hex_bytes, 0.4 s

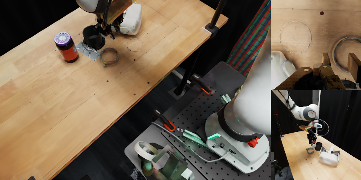R -82 630 572, 21 98 -4, -68 12 -72, 30. Camera 770, 0 89 45, 100 0 0

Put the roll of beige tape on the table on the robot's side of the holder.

8007FD7F7800800800A8B
